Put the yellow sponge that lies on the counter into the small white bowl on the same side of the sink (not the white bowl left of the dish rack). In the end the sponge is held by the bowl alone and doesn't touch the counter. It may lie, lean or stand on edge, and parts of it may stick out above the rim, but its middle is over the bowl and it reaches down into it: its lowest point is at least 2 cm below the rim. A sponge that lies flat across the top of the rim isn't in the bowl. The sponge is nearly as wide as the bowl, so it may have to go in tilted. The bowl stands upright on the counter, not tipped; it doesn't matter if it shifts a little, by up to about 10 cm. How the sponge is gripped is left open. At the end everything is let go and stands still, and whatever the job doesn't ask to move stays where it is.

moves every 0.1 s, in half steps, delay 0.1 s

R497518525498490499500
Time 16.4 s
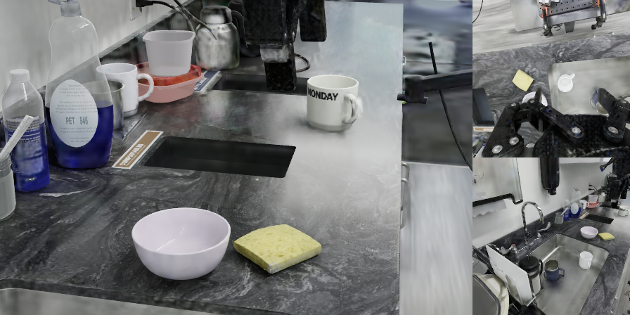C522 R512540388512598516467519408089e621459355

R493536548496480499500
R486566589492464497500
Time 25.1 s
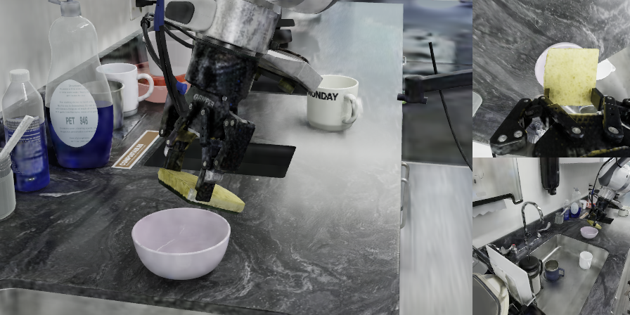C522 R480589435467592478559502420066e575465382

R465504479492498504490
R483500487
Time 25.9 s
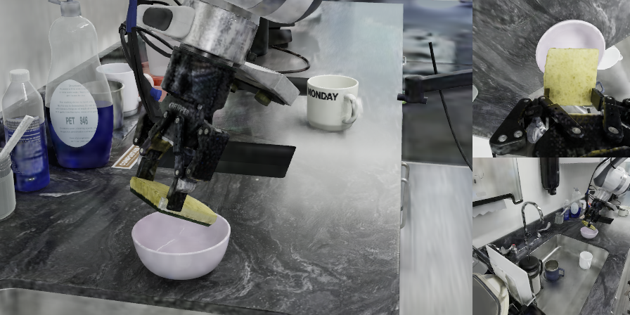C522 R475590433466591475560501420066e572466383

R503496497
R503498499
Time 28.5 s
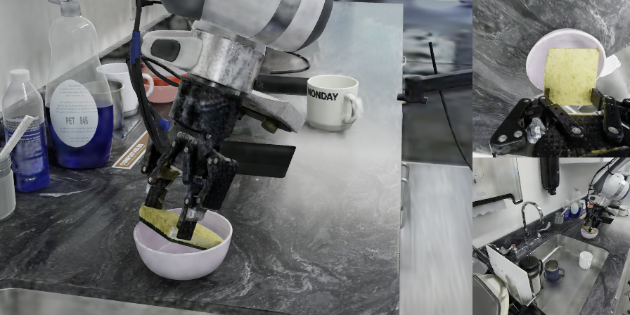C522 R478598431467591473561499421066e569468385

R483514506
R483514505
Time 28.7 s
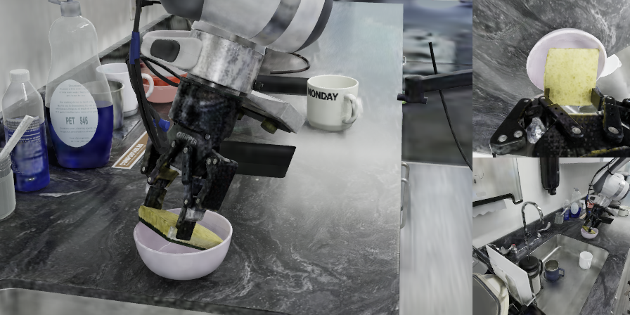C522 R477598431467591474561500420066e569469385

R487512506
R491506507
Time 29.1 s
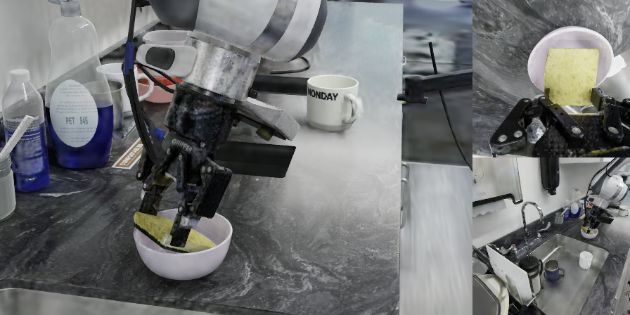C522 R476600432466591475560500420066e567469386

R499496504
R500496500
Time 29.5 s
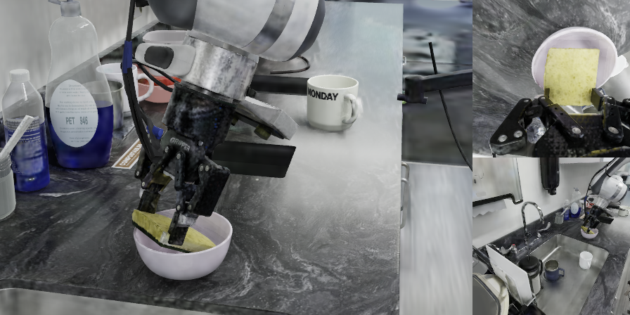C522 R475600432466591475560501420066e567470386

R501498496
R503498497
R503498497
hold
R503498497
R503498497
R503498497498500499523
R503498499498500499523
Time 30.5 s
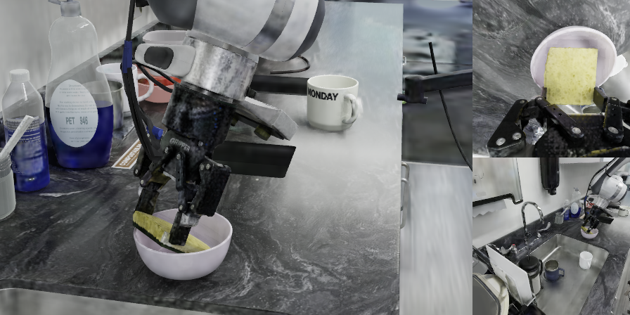C522 R475600432466591474560500420083e567470386

R511474506500500500506
R517454511
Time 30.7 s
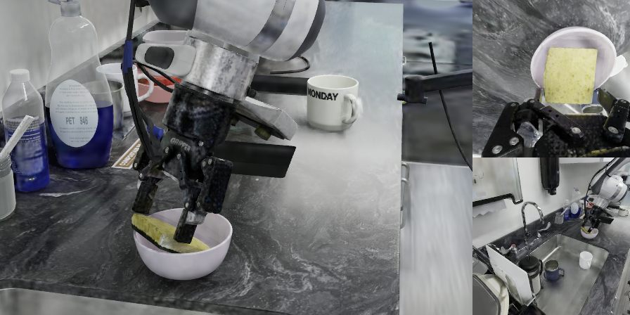C522 R476600432466590474560500420089e568469386

R525430518
R534414523
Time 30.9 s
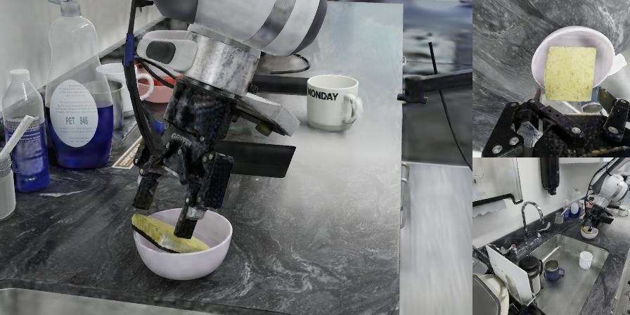C522 R476597433465590474560500420089e569468386

R538416523
R538424518
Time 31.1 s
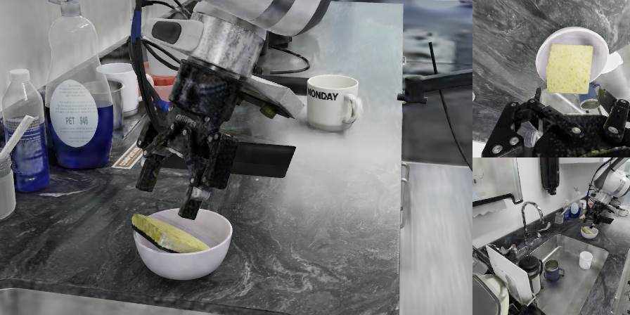C522 R478590435464590474561501421089e573467385

R531450509
R525474503502502494500
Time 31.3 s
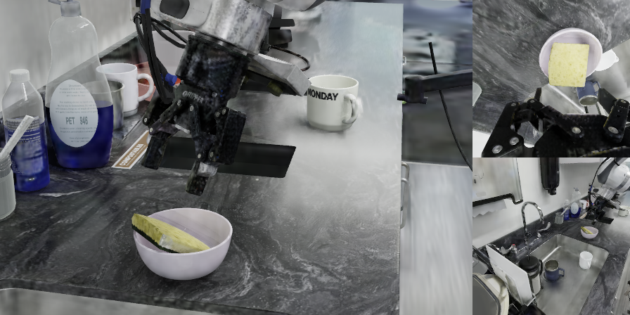C522 R479585437464589474561501421089e575465383

R520494499502502494500
R518504496500502494500
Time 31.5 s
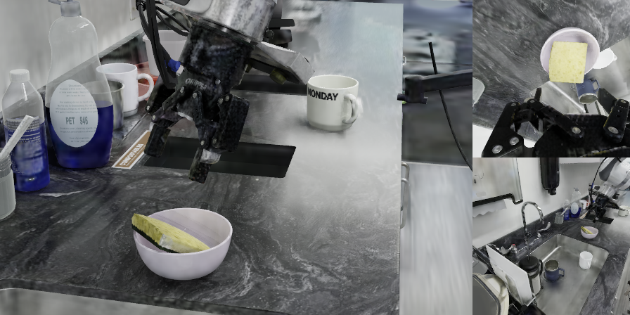C522 R479583437464589474561502421089e576465383

R517506495500502494500
R516504497500502494500
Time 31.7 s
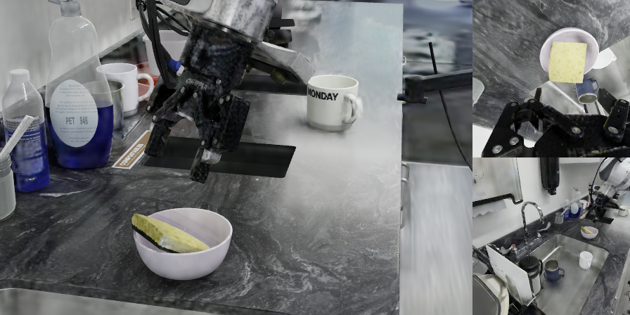C522 R480584437464589473561501421089e577465383

R513502499502502494500
R509498499
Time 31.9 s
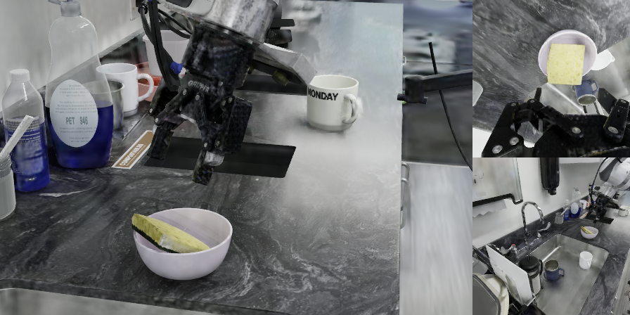C522 R481585437465590474561500421089e577465383

R505496498
R501496496
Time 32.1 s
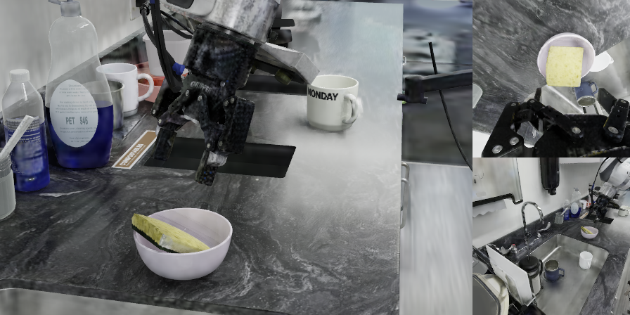C522 R482584437466590474561500420089e577464383

R499496497
hold
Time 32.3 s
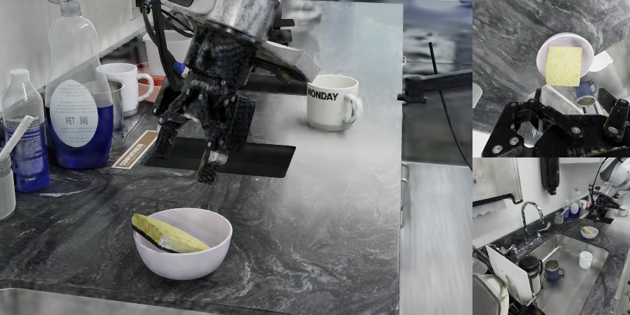C522 R482584437466590474560500420089e577464382

hold
hold
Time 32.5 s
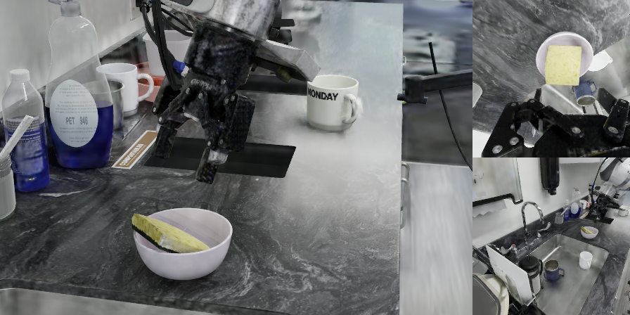C522 R482584436466590474561500420089e577464382

hold
hold
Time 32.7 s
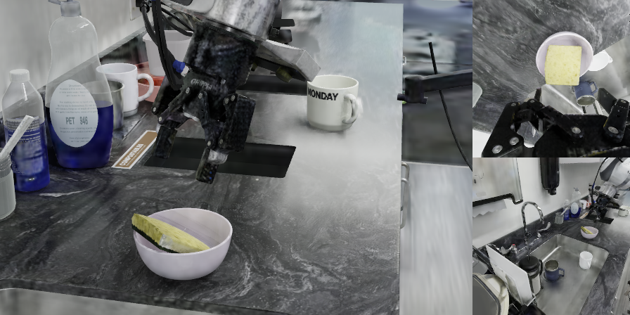C522 R482584436466590474560500420089e577464382

hold
hold
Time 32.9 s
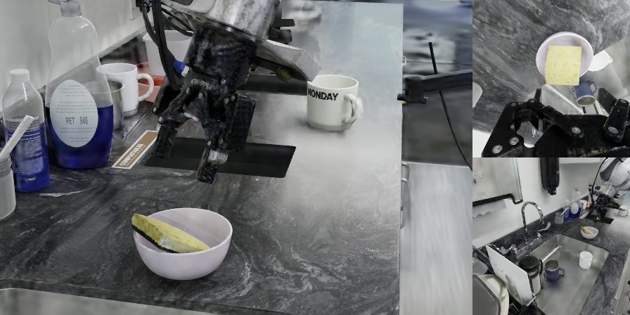C522 R482584436466590474560500420089e577464382

hold
hold
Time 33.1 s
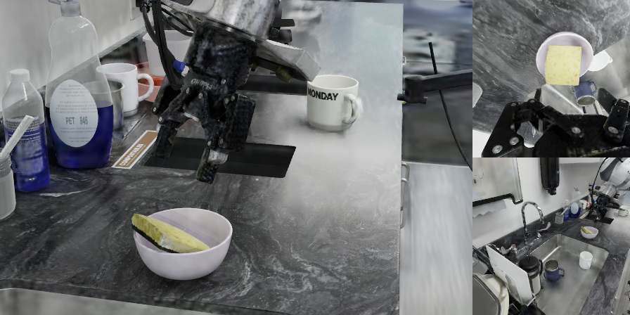C522 R482584436466591474560500420089e577464382

hold
hold
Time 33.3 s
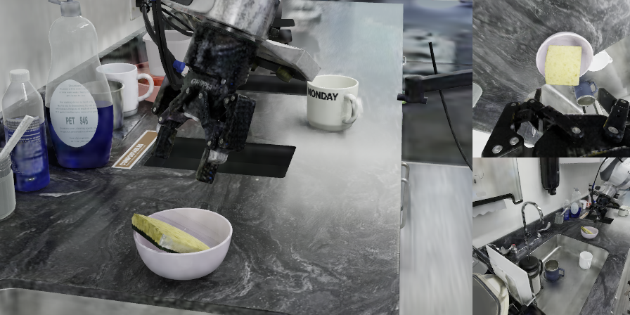C522 R482584436466591474560500420089e577464382

hold
hold
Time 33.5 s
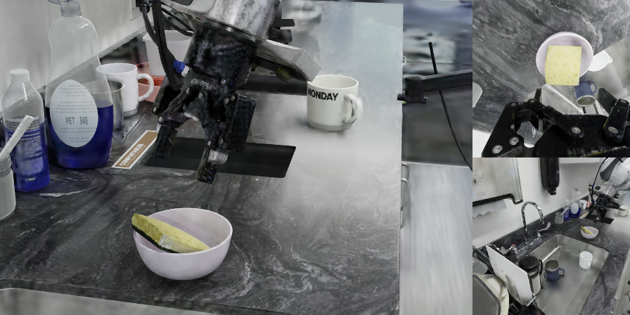C522 R482584436466591474560500420089e577464382

hold
hold
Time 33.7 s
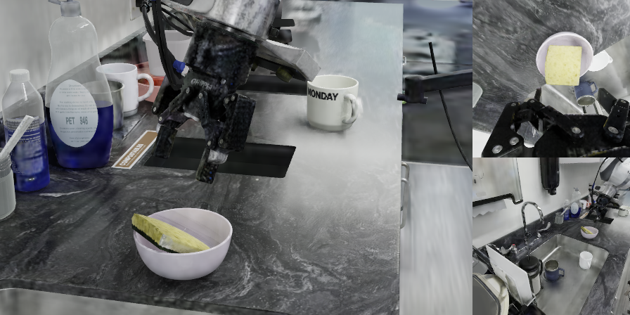C522 R482584437466591474560500420089e577464382

done
